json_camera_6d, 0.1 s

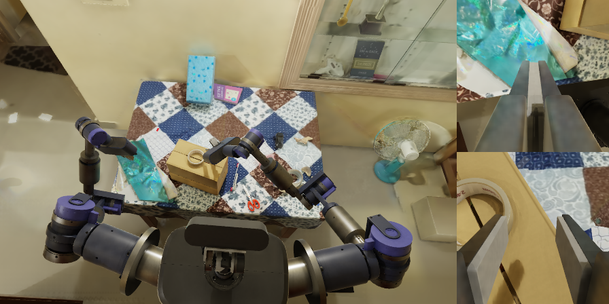R -79 -15 1287, -42 -5 91, 77 -55 32, 31. L -435 26 1249, 21 39 90, 97 6 -25, 0. Camera 1391, 2 -49 -87
{"right": {"position": [-0.079, -0.015, 1.287], "rotation": [-0.479, -0.835, -0.270, 0.771, -0.548, 0.324], "gripper": 0.031}, "left": {"position": [-0.435, 0.026, 1.249], "rotation": [0.153, -0.919, 0.363, 0.966, 0.060, -0.253], "gripper": 0.000}}

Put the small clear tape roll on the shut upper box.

{"right": {"position": [-0.028, -0.014, 1.273], "rotation": [-0.443, -0.879, -0.178, 0.824, -0.478, 0.306], "gripper": 0.030}, "left": {"position": [-0.435, 0.026, 1.249], "rotation": [0.152, -0.919, 0.364, 0.966, 0.060, -0.253], "gripper": 0.000}}
